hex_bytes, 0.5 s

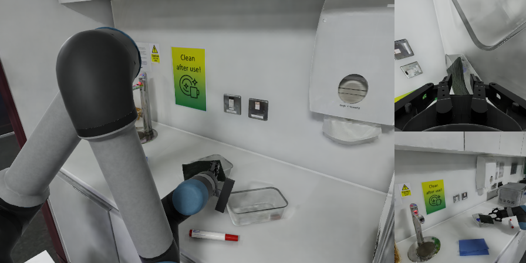R 36 505 738, 23 42 88, -35 88 -33, 36. Camera 573, -1 41 91, 100 3 0

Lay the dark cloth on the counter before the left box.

7FC7F3820800800800938
